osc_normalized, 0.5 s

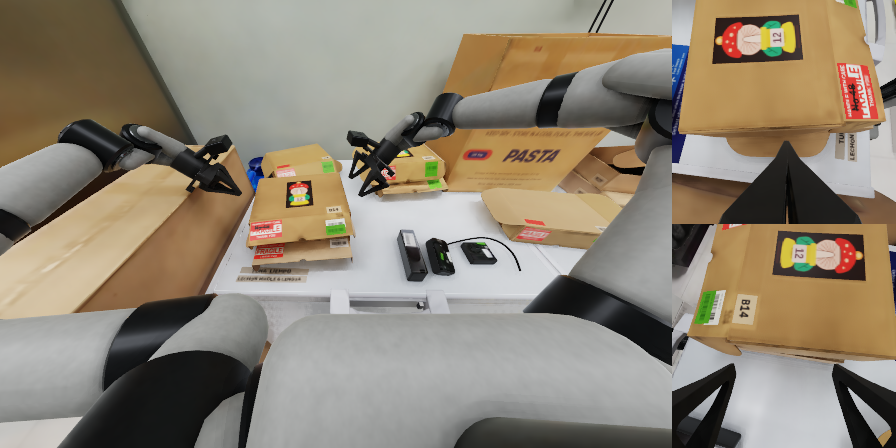R 517 0 184, -16 62 -77, 97 24 -1, 89. L 469 323 191, 7 -63 -77, -100 -10 -1, 0. Base. Camera 63 60 488, 70 0 -72, 0 -100 0

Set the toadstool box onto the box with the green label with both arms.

[0.007, -0.006, -0.066, 0.008, 0.007, -0.016, -1.00, 0.005, -0.002, -0.091, -0.001, -0.003, 0.002, 1.00, 0.000, 0.000, 0.000]
